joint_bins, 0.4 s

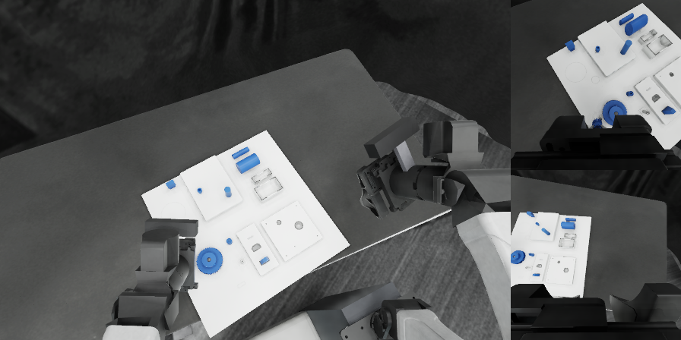R joints -24 67 65 -59 -18 -29, 239 -316 173, 54 11 -83, 18 -98 -1, 59. L joints -27 86 52 -25 0 0, 289 102 53, 46 -23 -86, -46 -89 0, 12. Camera 147 0 762, 38 -18 -91, -43 -90 0

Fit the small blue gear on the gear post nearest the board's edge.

128 128 128 128 128 128 205 128 128 120 137 129 128 0
